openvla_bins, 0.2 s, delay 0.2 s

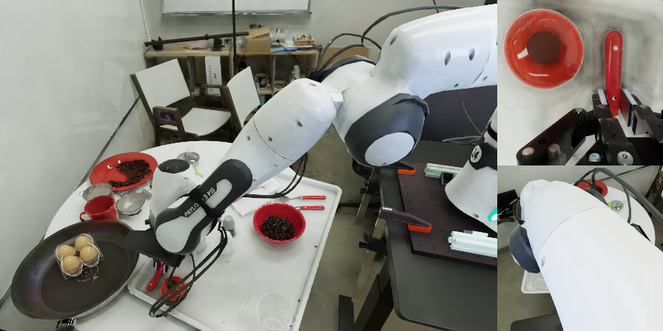R -243 283 810, -23 84 50, -94 -33 13, 16. Camera 731, 0 -80 -59

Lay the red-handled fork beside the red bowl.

128 128 128 129 128 128 1
